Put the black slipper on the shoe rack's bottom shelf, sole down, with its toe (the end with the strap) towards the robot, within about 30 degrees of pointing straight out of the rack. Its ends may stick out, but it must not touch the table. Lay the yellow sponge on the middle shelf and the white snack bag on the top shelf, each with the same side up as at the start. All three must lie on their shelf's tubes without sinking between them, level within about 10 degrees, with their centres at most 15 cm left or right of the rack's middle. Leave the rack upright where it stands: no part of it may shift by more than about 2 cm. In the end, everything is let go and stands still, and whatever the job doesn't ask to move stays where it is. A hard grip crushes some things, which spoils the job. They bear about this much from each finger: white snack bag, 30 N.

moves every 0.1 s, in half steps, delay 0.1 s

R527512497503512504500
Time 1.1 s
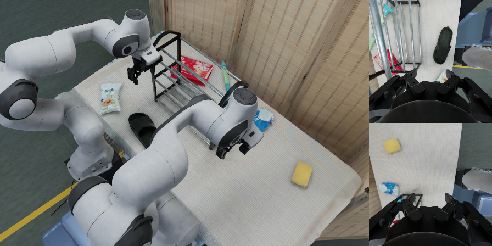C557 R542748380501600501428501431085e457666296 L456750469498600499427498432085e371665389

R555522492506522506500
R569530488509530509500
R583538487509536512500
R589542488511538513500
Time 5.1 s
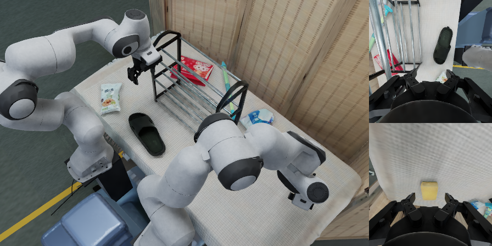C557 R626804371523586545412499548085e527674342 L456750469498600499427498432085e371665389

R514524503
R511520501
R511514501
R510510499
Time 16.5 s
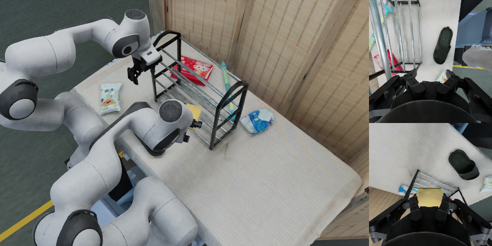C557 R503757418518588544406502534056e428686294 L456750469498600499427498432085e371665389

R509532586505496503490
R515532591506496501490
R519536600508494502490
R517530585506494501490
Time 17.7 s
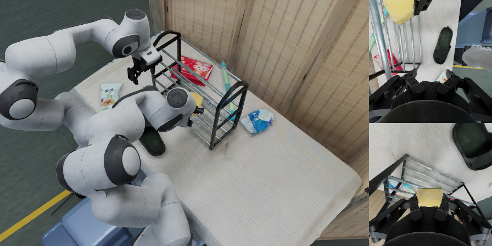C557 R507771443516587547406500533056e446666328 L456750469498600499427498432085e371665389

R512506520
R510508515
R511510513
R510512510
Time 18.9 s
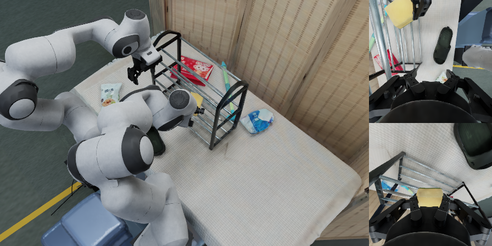C557 R508775446515586548405499532056e453664333 L456750469498600499427498432085e371665389

R505496503
hold
hold
hold
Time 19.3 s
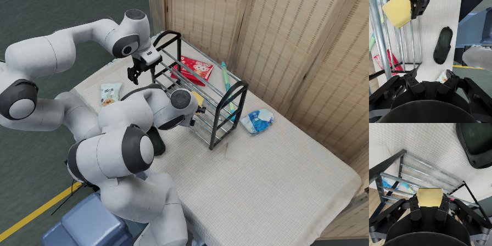C557 R509774447516586549405500531056e453664334 L456750469498600499427498432085e371665389

hold
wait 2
R499500497500500500529 L475488509500506500500
R499500497500500500529 L448476519501512498500
R499500497500500500528 L428468526501518498500
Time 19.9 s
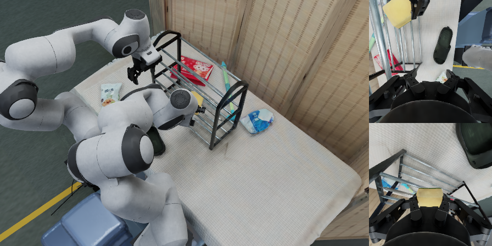C557 R509774447515586549405499531066e453664334 L455749470499600499426498433085e370666388

R499500497500500500519 L412464538503522499500
R499500497500500500511 L408464542502522501500
L414468543502522501500
R493490487 L417476550499522502500
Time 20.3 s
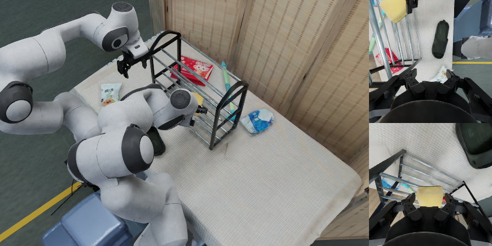C557 R509774447515586549405499531085e453664333 L444745477500600500420500440085e367668386

R486480476 L421480559499522502500
R479476468 L426486559498522503500
R474472460 L427488565498522503500
R472470457 L427490569498522503500
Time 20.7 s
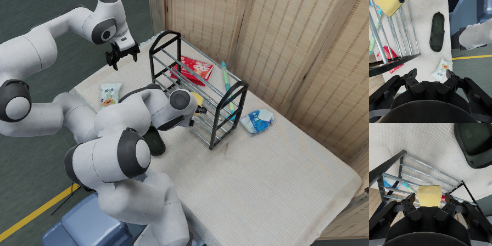C557 R507772445515585550405499530085e449665329 L433742485502600501415502447085e365669386

R473470455 L431492569497522505500
R474468453 L431492574499522506500
R473468450 L432494576499522506500
R476470450 L435494576499520506500
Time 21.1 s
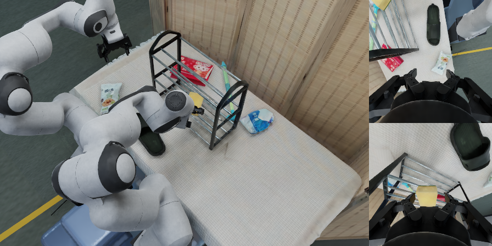C557 R504767441515585550404500529085e442669320 L424741494502600501410502456085e365668389

R467462440498502503500 L434496577497520505500
R458454433497498505500 L434498580499520506500
R453446425497496505500 L434498580499520506500
R455450433497490510500 L432498584500520504500
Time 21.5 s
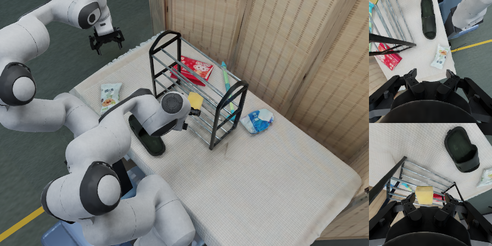C557 R499762436512585551404497527085e436674310 L415740503502600500407502462085e367666393

R458458444497484514500 L432498588500522504500
R466470454496480516500 L436498586502520505500
R471484470493472521500 L457500565502516505500
R474494481493464526500 L478502543502512505500
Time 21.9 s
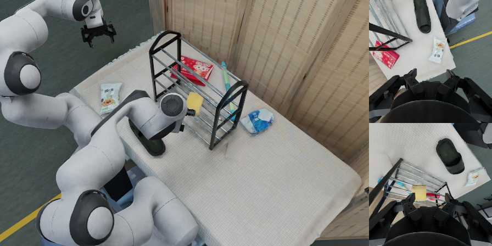C557 R492753430500584554402489517085e434678298 L404740514502600500405502470085e370663398

R474504493490460526500 L494502527502508505500
R471508502488456530500e571436545 L502502517502506505500
R466512508485454531500 L503502515501506503500
R464514512483452530500 L501502514501506503500
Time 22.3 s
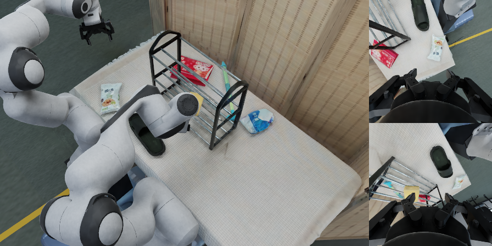C557 R487752428479584550403477497085e441673299 L404740515501600499404501472085e371662401

R462518511480452528500 L499502513
R460522510477452524500 L498502508
R450528511473452519500 L497500505
R444534514471452516500
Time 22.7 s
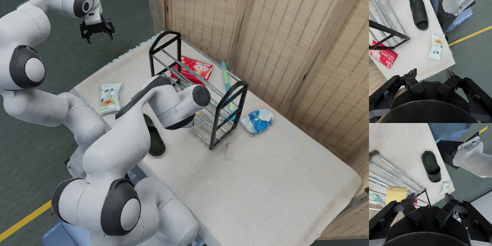C557 R481753429462584539408467479085e449667305 L404740517500600500403500474085e371662402

R437540527470456508500
R431546537469460503500
R435546539470464499500
R436548544471470495500
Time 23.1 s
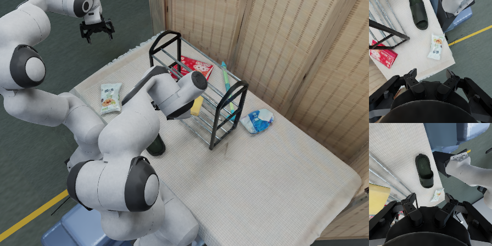C557 R471758433453586521415462464085e458661315 L404740517500600500403500474085e371662403

R439548551474476490500
R443550557474480485500
R439552560476484482500
R436554561478484478500
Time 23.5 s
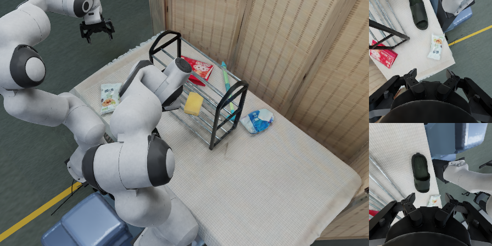C557 R460764438457590505418463456085e467659327 L404740517500600500403500474085e371662403

R440552558479486479500
R439552560481488476500
R438552562481490473500
R443546557485494478500
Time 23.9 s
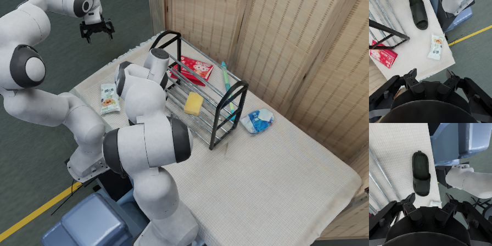C557 R450772444474596492417474450085e479660342 L404740517500600500403500474085e371662403

R434548560483496477500
R432550560483498472500
R446546552482500474500
R445548556480502470500
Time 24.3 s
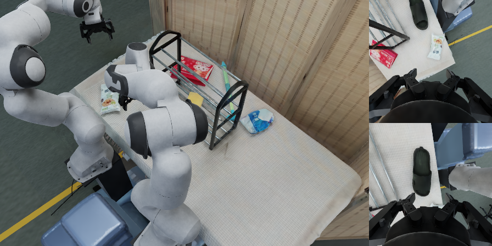C557 R441776450486598487417481448085e488665355 L404740517500600500403500474085e371662403

R450550561478504465500
R462544559482506467500
R462562559482508467500
R469576556482508467500
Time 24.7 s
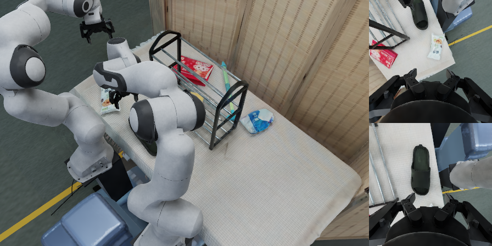C557 R432780456500598480416489447085e487674371 L404740517500600500403500474085e371662403

R475584553484508468500
R484570544487508474500
R496568532490508481500
R510562524494508485500
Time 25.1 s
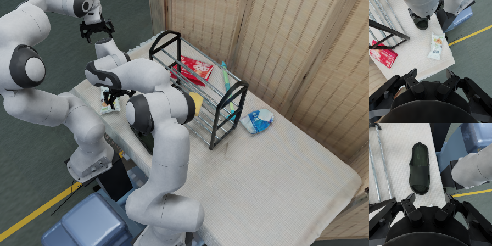C557 R426789460510596473415494448085e481685382 L404740517500600500403500474085e371662402

R517558519496508486500
R520552513498506487500
R516548512499506486500
R514542512501504487500
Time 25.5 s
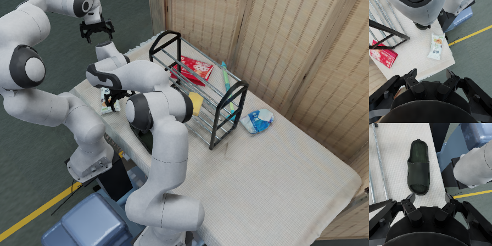C557 R426795461511595470414495450085e480690386 L404740517500600500403500474085e371662402

R512540511501504487500
R511538513500504488500
R511540513501504489500
R514540512501506489500
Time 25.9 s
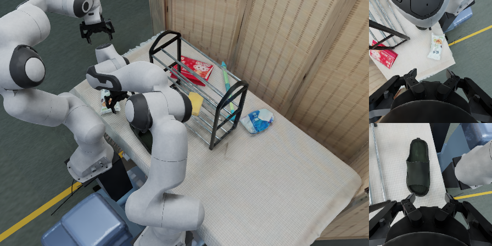C557 R426798460513594469414495450085e479691388 L404740517500600500403500474085e371662402

R514534512501506489500
R513530514501504489500
R512524516503504490500
R510522515503504490500
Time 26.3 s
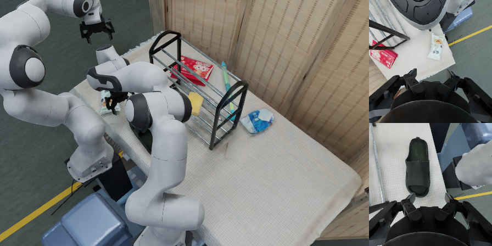C557 R426800460513594469413495450085e479692388 L404740517500600500403500474085e371662402

R511522513503504490500
R511522513503504490500
R510520510502504492500
R505514507
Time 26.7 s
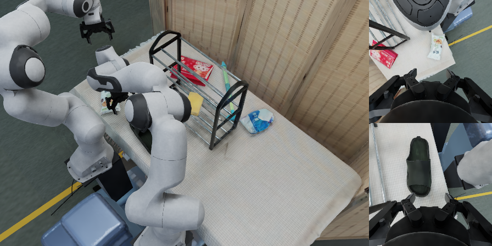C557 R427802462516594470413499451085e479693389 L404740517500600500403500474085e371662402

R503508504
hold
R502494501
R503492499
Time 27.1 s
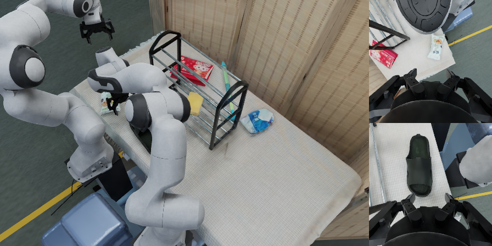C557 R427803462516594470412500452085e478695390 L404740517500600500403500474085e371662402

R502494497
R503496495
R501498494
R500498496
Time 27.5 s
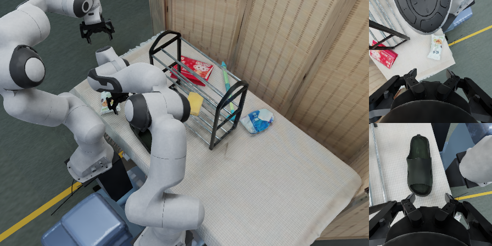C557 R427803462516594470412500452085e478695390 L404740517500600500403500474085e371662402

R500498496
R502498497
R502498497
R502498497
R502498497
R502498497
R502498497
R502498497
R502498497
R502498497500498500460
R501498498500500500460
R503500499500500500461
R502500501499500502470
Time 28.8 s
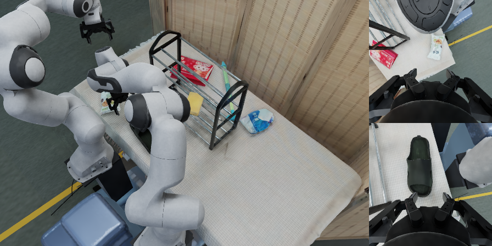C557 R427802462517594470412500452064e478694390 L404740517500600500403500474085e371662402

R502500501499500502479
R502502501499500502488
hold
hold
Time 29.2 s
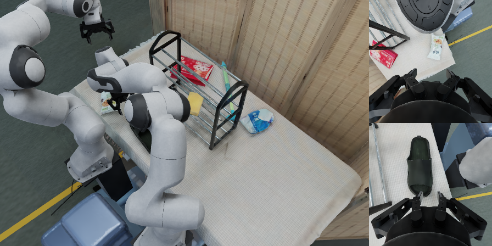C557 R428802462517594470412500452043e478694390 L404740517500600500403500474085e371662402

hold
hold
hold
R496500500
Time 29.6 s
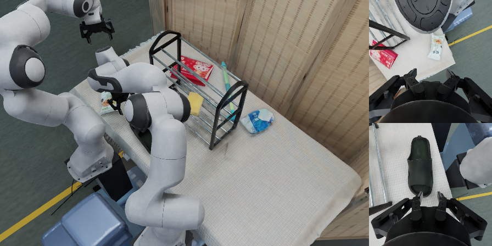C557 R428802462517594470412500452043e478694390 L404740517500600500403500474085e371662402

R496500500
hold
R497528496500504500500
R499550493500506500500
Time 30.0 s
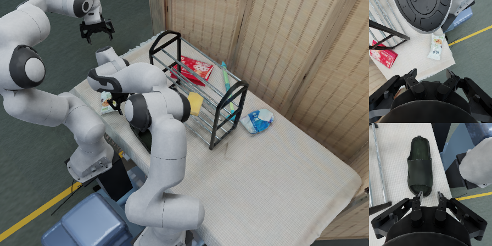C557 R428803462517594469412500452043e478695390 L404740517500600500403500474085e371662402

R498552495500508500500
R498560492502508501500
R495560493502506501500
R493546496504506500500
